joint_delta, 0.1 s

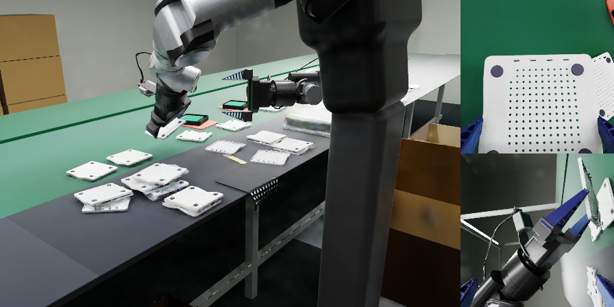R joints -33 -48 71 -87 -49 -38 3, 405 -9 169, 64 77 3, -6 10 -99, 103. L joints -57 53 -72 -82 45 23 22, 535 127 75, 61 -38 -69, -10 -91 41, 101. Camera -445 1022 454, 59 -73 -34, -78 -63 0

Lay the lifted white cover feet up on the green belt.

R502495500497499503498501 L466403487572399615497490
